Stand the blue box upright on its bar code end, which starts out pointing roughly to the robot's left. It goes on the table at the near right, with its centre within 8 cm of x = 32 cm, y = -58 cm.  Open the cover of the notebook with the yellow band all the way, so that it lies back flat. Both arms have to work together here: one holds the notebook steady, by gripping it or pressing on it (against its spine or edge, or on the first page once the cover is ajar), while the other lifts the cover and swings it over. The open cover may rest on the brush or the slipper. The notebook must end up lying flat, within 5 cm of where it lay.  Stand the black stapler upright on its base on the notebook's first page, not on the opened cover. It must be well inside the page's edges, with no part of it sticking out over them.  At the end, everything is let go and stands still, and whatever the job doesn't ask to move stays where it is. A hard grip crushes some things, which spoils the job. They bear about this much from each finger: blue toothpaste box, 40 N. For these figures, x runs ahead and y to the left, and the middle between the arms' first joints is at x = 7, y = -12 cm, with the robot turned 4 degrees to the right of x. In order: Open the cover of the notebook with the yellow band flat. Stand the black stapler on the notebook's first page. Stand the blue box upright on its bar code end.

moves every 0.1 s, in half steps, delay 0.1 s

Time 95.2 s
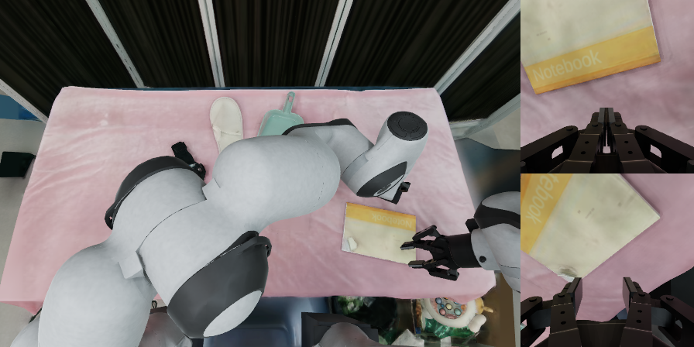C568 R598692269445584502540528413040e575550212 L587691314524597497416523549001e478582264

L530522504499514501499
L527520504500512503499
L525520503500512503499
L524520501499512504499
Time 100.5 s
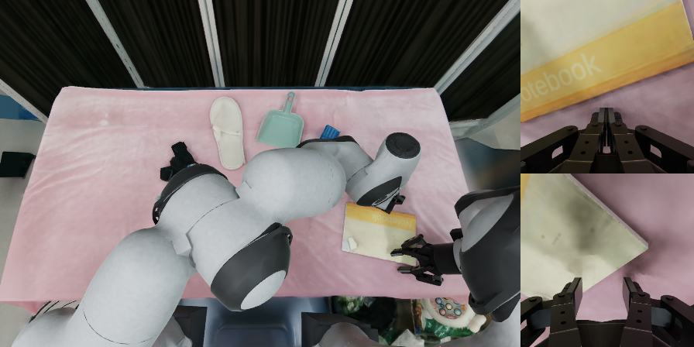C568 R598709266445584502539528413040e567557245 L593711312523597494421522557001e485597268

R500500500500500500500 L500500500500500500499
R500500500
hold
hold
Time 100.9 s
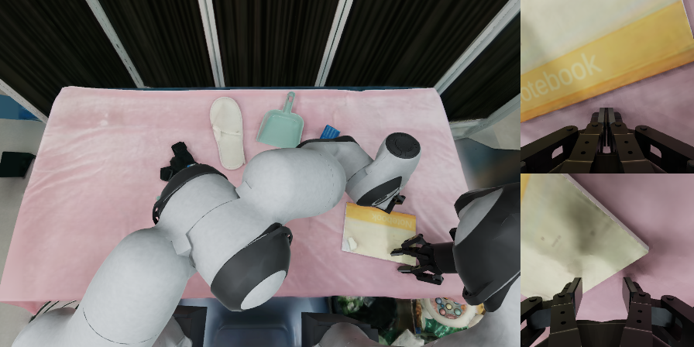C568 R598709266445583502540528413040e567558247 L593711312523597494421522557001e485597268

R501500507 L497504492
R503500514 L496508482
R504500521 L496508482
R507502527 L496508482
R507502533501500499500 L496508482
R509502540 L496508482
R510502544 L496508482
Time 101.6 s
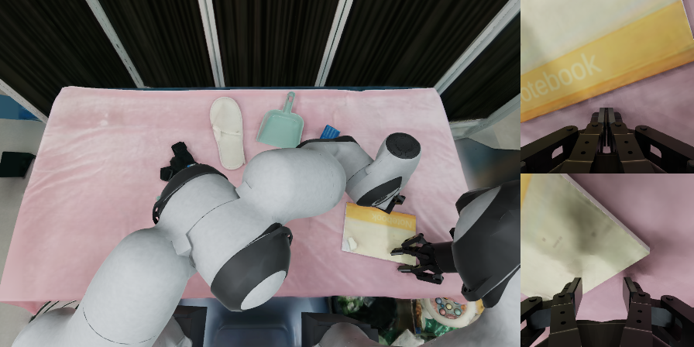C568 R598709267444582502539529413040e567559248 L593711312523597494421522558001e485597268

R511502548 L496508482
R500500500500500500500 L500500500
R500500500
R499500490
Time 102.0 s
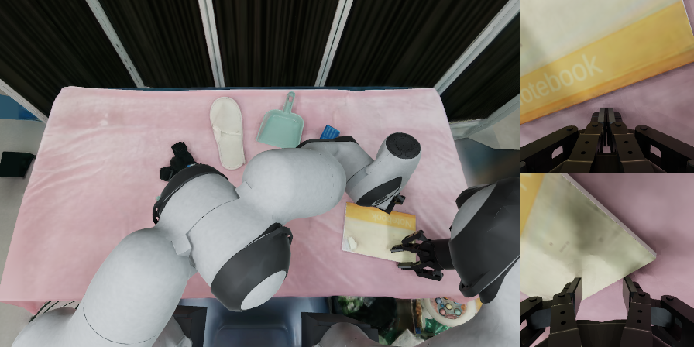C568 R599709269443582502540529413040e568559249 L593711312523597494421522558001e485597268

R499500490
R497500492
R497500492
R500500497 L499504490
R501500504 L497508483
R503502511500498497500 L497508483
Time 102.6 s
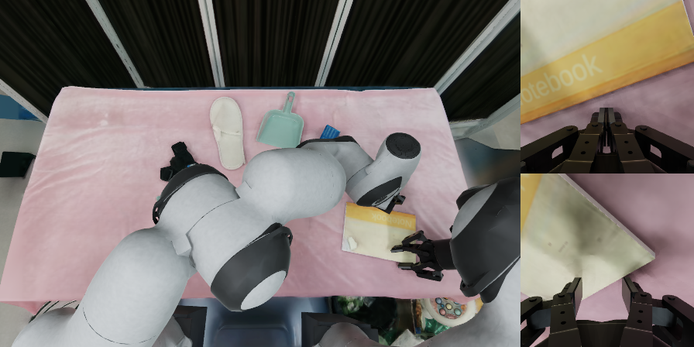C568 R599709269443582502539529413040e568559249 L593711312523597494421522558001e485597268

R504502518 L497506483
R506502525 L497506483
R506502531 L497506483
R507502538500496494500 L497508483
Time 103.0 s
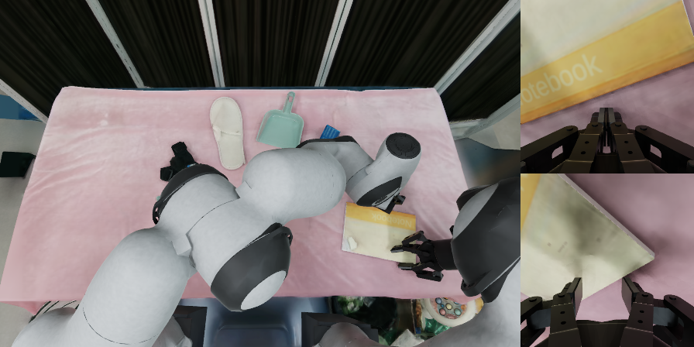C568 R599709269443582502539529413040e568560249 L593711312523597494421522558001e485597268

R510502544500496494500 L497508483
R510486544500498494500 L497508483
R511468542 L497506483
R510452541501504493500 L497508483
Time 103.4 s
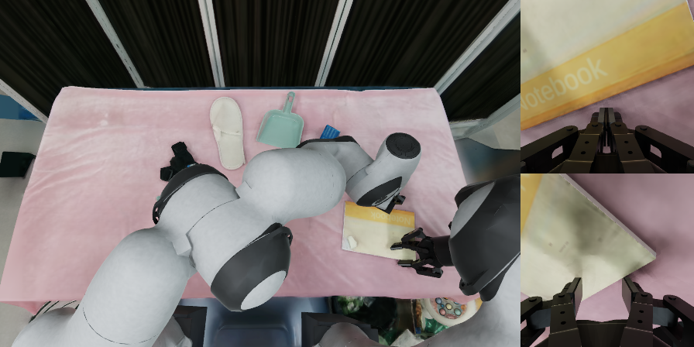C568 R599709271443582501541529414040e568559249 L593711312523597494421522558001e485597268

R509436540506506491500 L497508483
R504426538513514487500 L497506483
R500420542521520484500 L496508482
R492420548525528486500 L496508482
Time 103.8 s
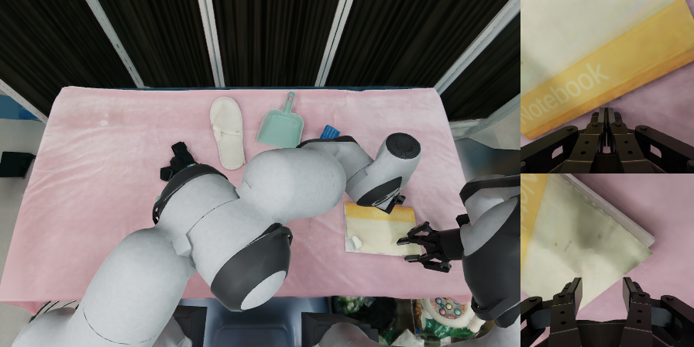C568 R603703274448585501542527413040e568556242 L593711312523597494421522558001e485597268

R482420552530536490500 L496508482
R479424558530538493500 L496508482
R479426567530538496500 L496508482
R478438559525528500500 L496508482
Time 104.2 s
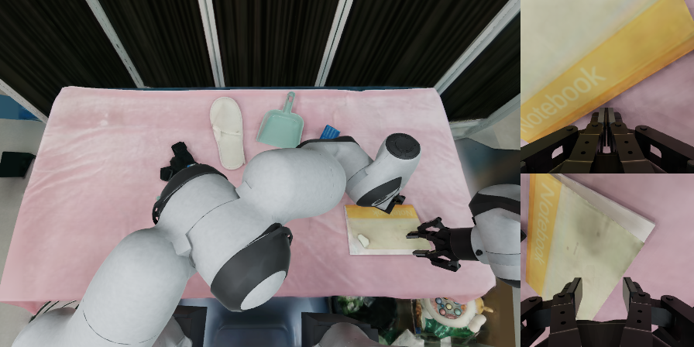C568 R605695277456589514533531411040e572551219 L593711312523597494421522558001e485597268

R478442562520524503500 L497508480
R483452554511522503500 L497508480
R492462542506522503500 L496508482
R494474528503516500500 L496508482
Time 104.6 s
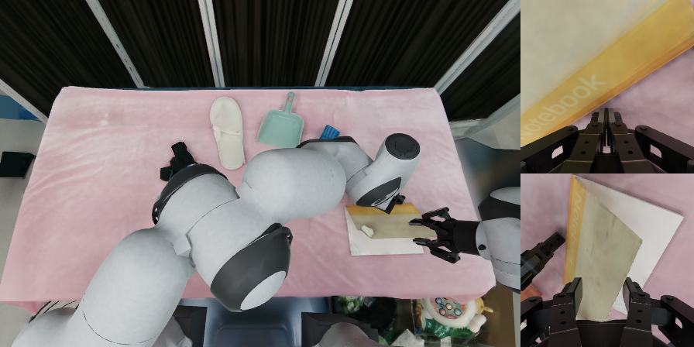C568 R604688284457586527523539411040e574550206 L593711312523597495421522558001e485597268

R497478523500514503500 L496508482
R500480523500514503500 L496508482
R502480524499514504500 L496508482
R502478527499514507500 L496508482
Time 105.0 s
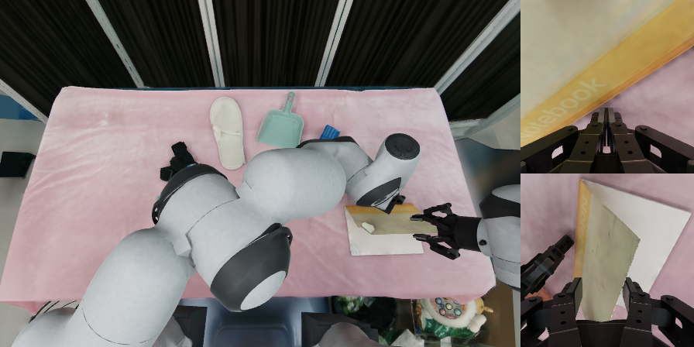C568 R604686287458586529518539410040e574550205 L593711312523597495421522558001e485597268

R500476528499514507500 L496508482
R499476530497514508500 L496508482
R494480525497510508500 L496508482
R493484521499508507500 L496508482
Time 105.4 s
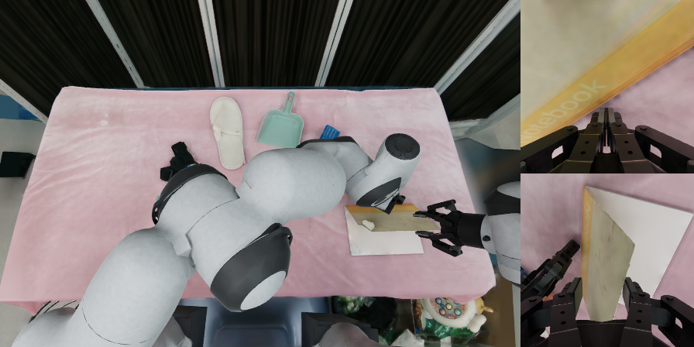C568 R605684289458586530513538409040e574550205 L593711312523597495421522558001e485597268

R492490517497506506500 L496508482
R492492514499506504500 L496508482
R492492514499504504500 L496508482
R492492514499504504500 L496508482
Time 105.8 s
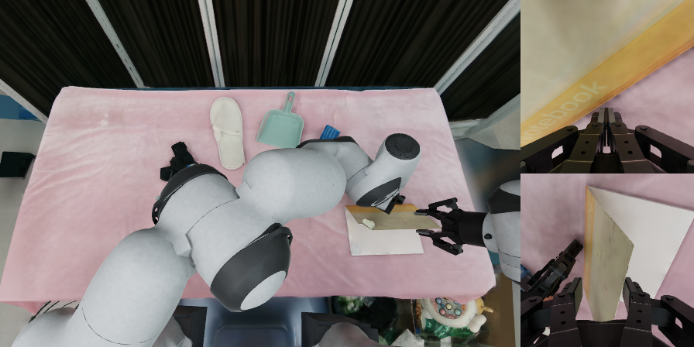C568 R606684289458585530512538408040e574550205 L593711312523597495421522558001e485597268

R493492513 L496508482
R493494510 L496508482
R497498506 L496508482
L496508482
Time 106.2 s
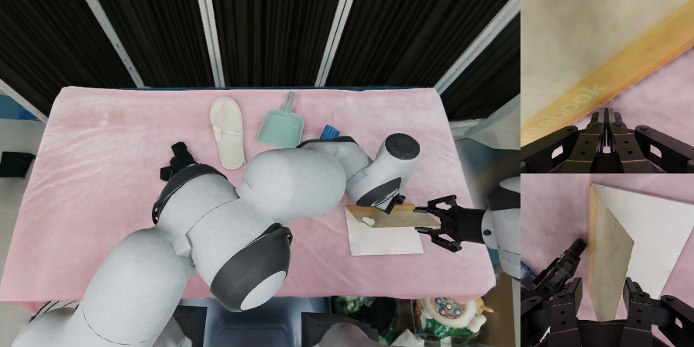C568 R605683291457585530510538408040e574550205 L593711312523597495421522558001e485597268

L496508482
L496508482
L496508482
L496508482
L496508482
L496508482
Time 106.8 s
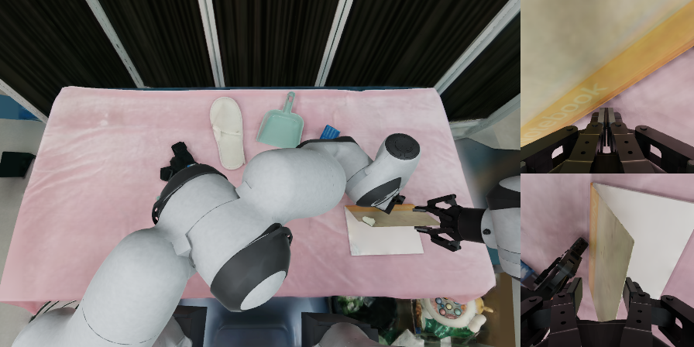C568 R604683291457585531509538408040e574550205 L593711312523597495421522558001e485597268

L496508482
L496508482
L496508482
L476488490
L453468499
L432450509
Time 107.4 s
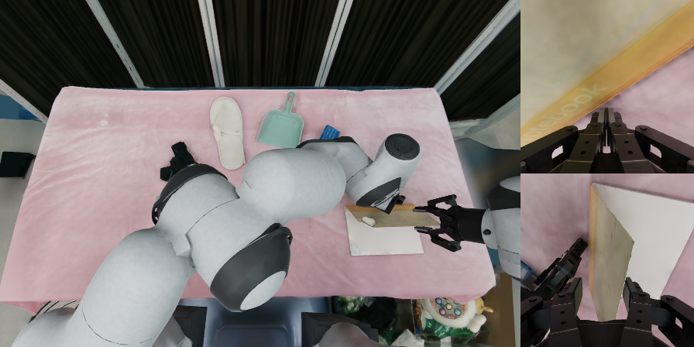C568 R604683291457585531509538408040e574550205 L593711312523597495421522558001e485596268

L438450512
L425438513499500501499
L417434507
L407432503499502501499
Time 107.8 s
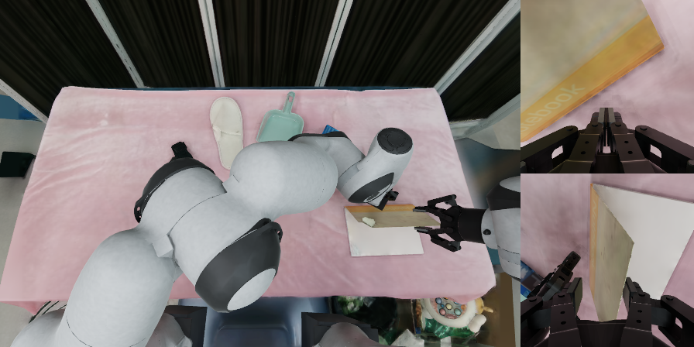C568 R604683291457585531509538408040e574550205 L586707314522597496420521557001e480591268

L422442499
L418442497
L412442495499504501499
L404440495
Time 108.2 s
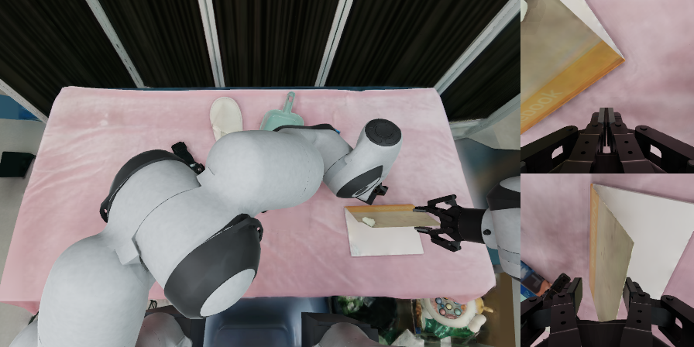C568 R604683291457585531509538408040e574550205 L576701316520598497420519557001e474582267

L421448492
L417444490499502499499
L414442488500502500499
L411442485
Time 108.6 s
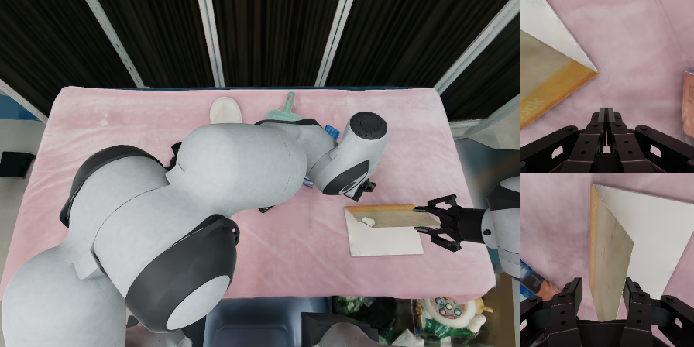C568 R604683291457585531510538408040e574550205 L565695317519598497420517557001e468575264

R497492517494486503500 L414442462499502501499
R496484535490474507500 L421444441500502503499
R499482544487472507500 L445456414
R506488545482474504500 L464466397501502501499
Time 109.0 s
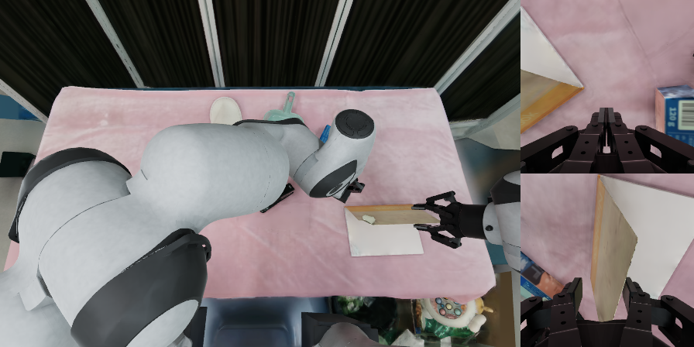C568 R603681293452583527515538409040e574550209 L556690314517598498419515557001e462567259

R507496538480478503500 L480474393501500501499
R509502531480484503500 L488482393501498504499
R509506528477490503500 L495486397
R509506525477494503500 L498488402503496503499
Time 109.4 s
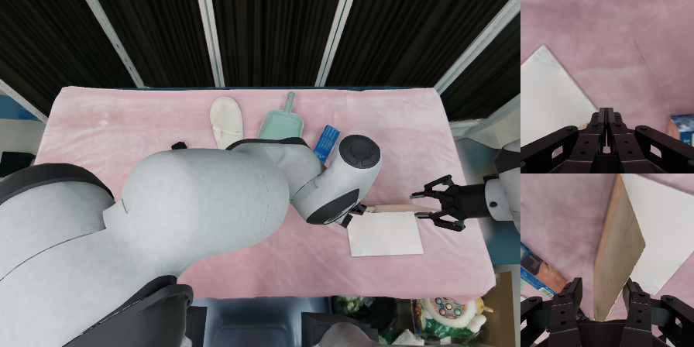C568 R603678299447583515524531408040e571551222 L555688298516599498420514558001e460562251

R509506517484496501500 L515500417
R506508511489498500500 L528512429503496503499
R503508506494500500500 L525514452
R500506503 L540528477
